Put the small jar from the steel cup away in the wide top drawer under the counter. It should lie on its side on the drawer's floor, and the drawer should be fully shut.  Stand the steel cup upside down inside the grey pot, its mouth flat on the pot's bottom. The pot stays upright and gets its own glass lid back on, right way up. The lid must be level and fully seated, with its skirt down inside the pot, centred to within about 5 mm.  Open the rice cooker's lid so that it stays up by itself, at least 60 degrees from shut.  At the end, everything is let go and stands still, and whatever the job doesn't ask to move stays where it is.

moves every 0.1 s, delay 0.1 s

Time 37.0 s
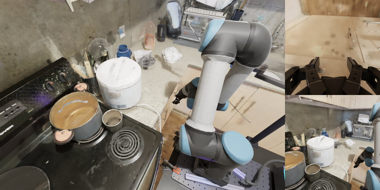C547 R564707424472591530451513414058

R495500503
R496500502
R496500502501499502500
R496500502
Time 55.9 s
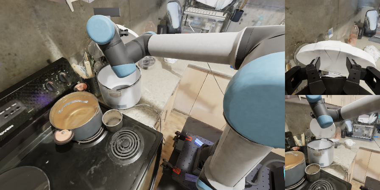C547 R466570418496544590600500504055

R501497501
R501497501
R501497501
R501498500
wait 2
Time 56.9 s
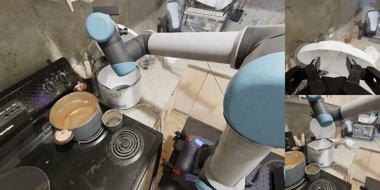C547 R465570418496546589600497507055

R464523486490482481500
R458528481488478477500
R454533475486474475500
R453536468485471473500
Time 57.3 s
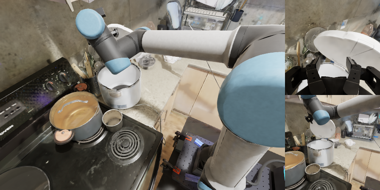C547 R453578412489559580592475531055

R453538461484468472500
R455539455484466472500
R458539450483464473500
R463538444482463474500
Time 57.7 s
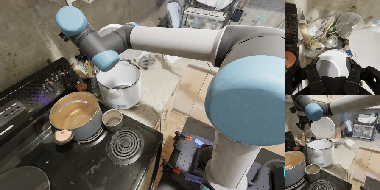C547 R436591398484578561558458569055

R468535440482462476500
R473532438482463478500
R479528438482464481500
R483524439483467483500
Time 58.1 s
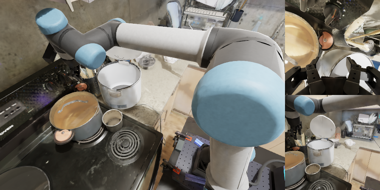C547 R425602377487593534506467594055

R488520442484469486500
R491517446485473489500
R495513452486476491500
R496510460488481493500
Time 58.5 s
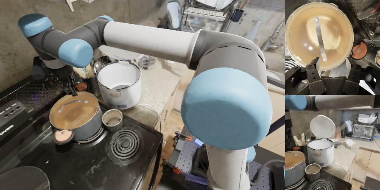C547 R422608357495599511466488593055

R498507470491486495500
R498506481494492497500
R499504490497496498500
R499504496
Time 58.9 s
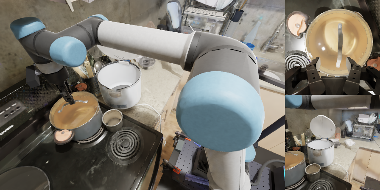C547 R421609348500600500451500587055

R499503498
R499504498
R499504498
R500504498
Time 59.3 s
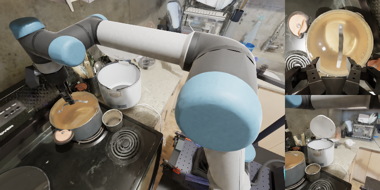C547 R421609347500600500451500587055

R500503498
R500502499
hold
hold
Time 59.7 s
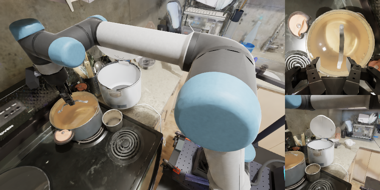C547 R421610347500600500450500587055

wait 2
R495513503500501500500
R485537510500503500500
R481547513500504500500
R488530509500503500500
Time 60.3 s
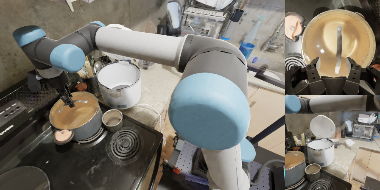C547 R418618349500600500452501588055

R497509504
hold
hold
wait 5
R500499500500500500460
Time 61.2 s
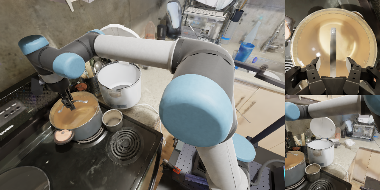C547 R416623350500600499453501589055

R500499500500500500460
R500499500500500500460
R500499500500500500460
R500499500500500500473
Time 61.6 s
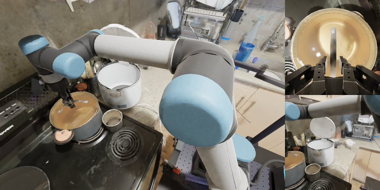C547 R416623350501600499454501589021

R500499500500500500485
R500500500500500500488
R500500500500500500488
R500500500500500500488
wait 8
R500479500
R501459499
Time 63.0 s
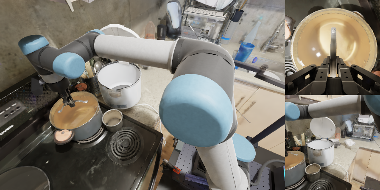C547 R416622350501600499454501589012

R505452496
R508461492
R515460484
R518454479
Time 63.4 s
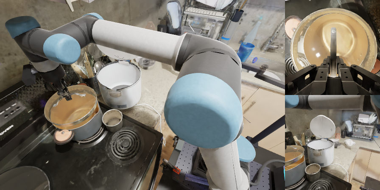C547 R418609349501600499454501589012

R514466484
R505484492
R499498498
R499498498
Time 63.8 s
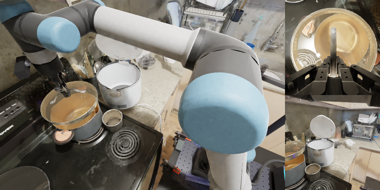C547 R422598344501600499454501589012

R499498498
hold
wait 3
R500500495501501500490
R502500482501503500490
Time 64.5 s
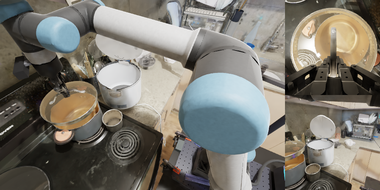C547 R422598344501600499454501589012

R505501462500507500490
R510503444500510500490
R515505430500512500490
R521507421500514500490
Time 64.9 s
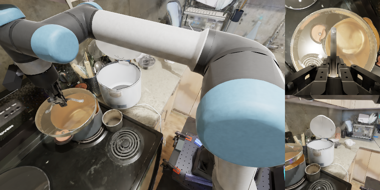C547 R424598329500600500462500593012

R526508417500515500490
R531509418500515500490
R534510424500514500490
R535510433500514500490
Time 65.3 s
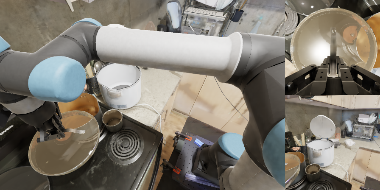C547 R434601299500600500480500598012

R533510444500512500490
R527508458500509499490
R518506474500505499490
R508504489
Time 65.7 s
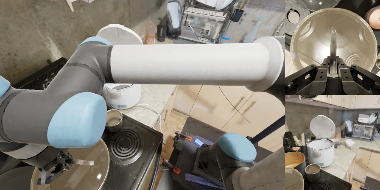C547 R445603279500600500494500600012

R503503498
R501503501
R501503501
R501502501
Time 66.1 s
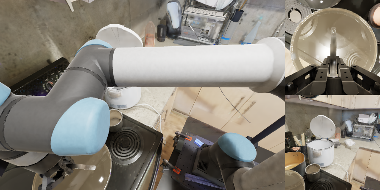C547 R446604278500600500495500600012

hold
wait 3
R497511500
R492540501
R490576501
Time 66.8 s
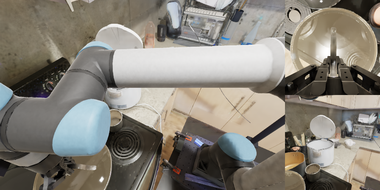C547 R446607278500600500495500600012

R493602500
R502608499
R509595499
R510564499
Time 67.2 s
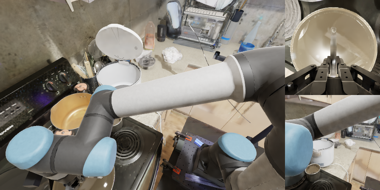C547 R444641278500600500495500600012

R506530499
R502508499
hold
hold
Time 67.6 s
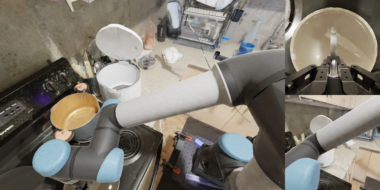C547 R446652278500600500495500600012

hold
R500501500500501500540
R500501500500501500540
R500501500500500500540
R500501500500500500540
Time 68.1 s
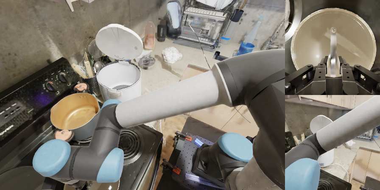C547 R446653278500600500496500600022

R501486503500501501540
R502472506500503503540
R505457514501507508530
R507454521502510512519
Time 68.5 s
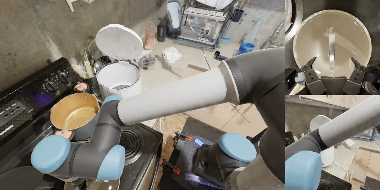C547 R447647279498600500498500600072

R510454527502513515507
R510457530502513516500
R510461531502514517500
R510463531503514517500
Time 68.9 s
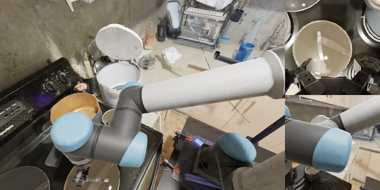C547 R450632287482598504511498599085

R511466530502514517500
R511467530502514516500
R507479520501509510500
R503491509501504504500
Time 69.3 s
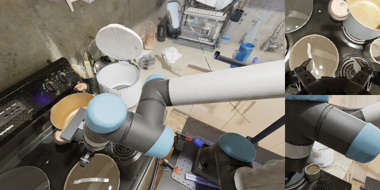C547 R453620298463592511529500596085

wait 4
R499502502
R498508507501503502500
R496518514503506503500
R496527522505510504500
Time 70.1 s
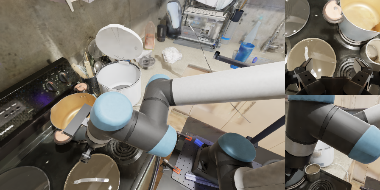C547 R454619302459590515534500594085

R497534528506512505500
R500538532506514506500
R504540533506516508500
R510540534507517508500
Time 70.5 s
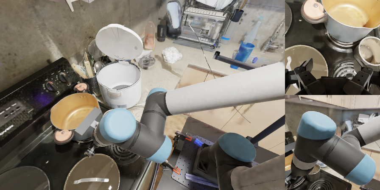C547 R453631312456586528548496588085

R516538533507518509500
R521534531507518509500
R525529528506517510500
R527524525506516509500
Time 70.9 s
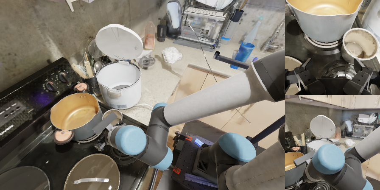C547 R458643322455578543565495576085

R527519521505514508500
R525514517504512507500
R520509512503509506500
R513505507502506504500
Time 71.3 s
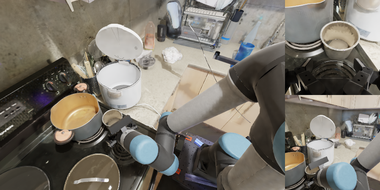C547 R468651331456569558579499561085

R506503503501503501500
R502502501
hold
hold
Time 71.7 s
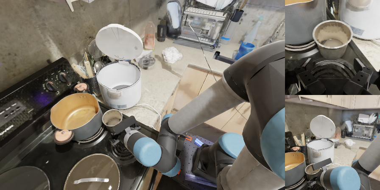C547 R471651332457567560581500558085

hold
R496503503
R488512512501500502500
R481523522503499503500
R478531528504499503500
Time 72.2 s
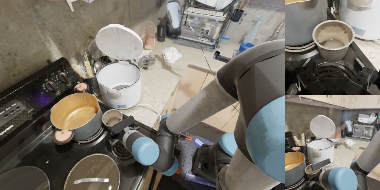C547 R469653333457567561581500558085

R482532527504500502500
R488524520503500502500
R495512510
R498502503
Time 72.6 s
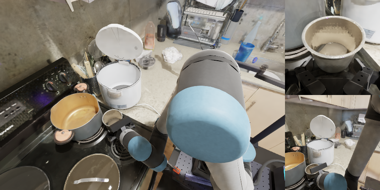C547 R463664343454562563581500558085

hold
hold
hold
R499499501500500500460
R500499501500500500460
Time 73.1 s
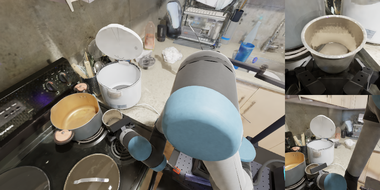C547 R462665343454562564581500559085

R500500500500500500460
R500500500500500500460
R500500500500500500460
R500500500500500500460
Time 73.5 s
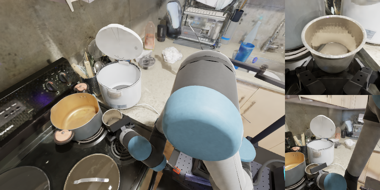C547 R462664343454562564581500559082

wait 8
R506484495500495494490
R512468491500490488490
R514463489500486484490
R512473491500486484490
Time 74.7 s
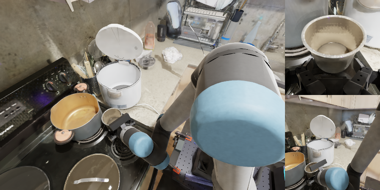C547 R465658341455566560576493565082

R510482491501486483490
R509485492501486483490
R507488492500485483490
R506490493500485483490
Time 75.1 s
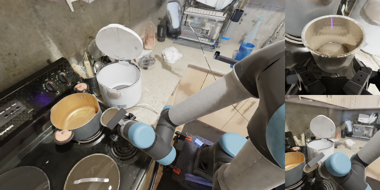C547 R469651338460575553559477577082

R506491493500485483490
R506492494501486483490
R505492494500486483490
R505493494500486483490
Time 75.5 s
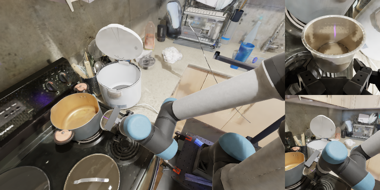C547 R471648335469583546538466586082

R505493494500485483490
R504494493500485483490
R504495493500485483490
R504495494500486484490
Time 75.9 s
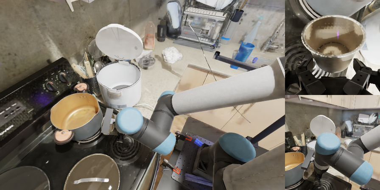C547 R473646334478588541516461591082

R504495494501485484490
R504495494501485483490
R504495494500485483490
R505496494500486483490
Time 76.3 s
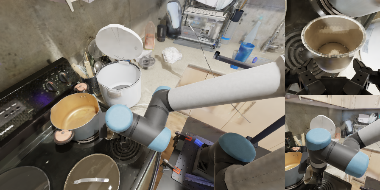C547 R475644331492592539487460591082

R504497494500486483490
R504498494501485483490
R504498494500485483490
R505498494500485483490
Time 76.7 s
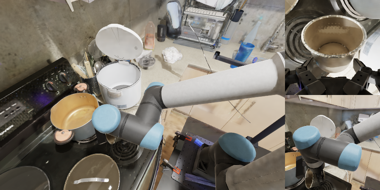C547 R476643329504592539463466586082

R505499494500486482490
R504500494500485482490
R504500494500485483490
R504501494500485483490
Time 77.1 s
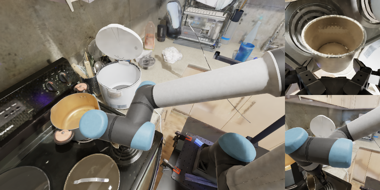C547 R478643327516590540443475579082

R503501496500491489490
R502502497500492491490
R502503497500493492490
R503504496500491489490
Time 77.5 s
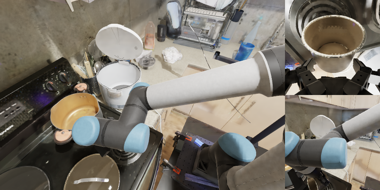C547 R479643326525587543429486569082

R502503497500494492490
R501503498500496495490
R500503499500497497490
R500504499500497497490
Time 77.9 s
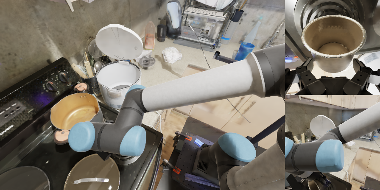C547 R480644325529584545423493563082

R500503499500497497490
R500503499500498497490
R501503499500498497490
R501503500500498497490
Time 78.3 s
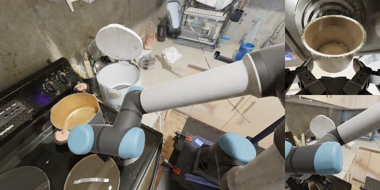C547 R480645325531583546421495561082

R500503499500498498490
R500503499500498498490
R500503499500498498490
R501503499500498497490
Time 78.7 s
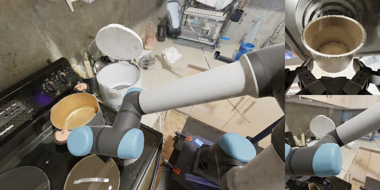C547 R480646324531582547420497559081

R501504499500498497490
R501504499500498497490
R500503499500498498490
R501503499
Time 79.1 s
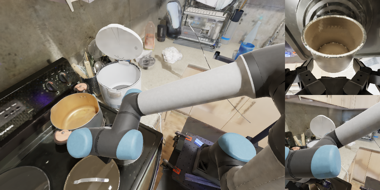C547 R480647324533581548418499558081

hold
hold
hold
hold
R500501500500499499514
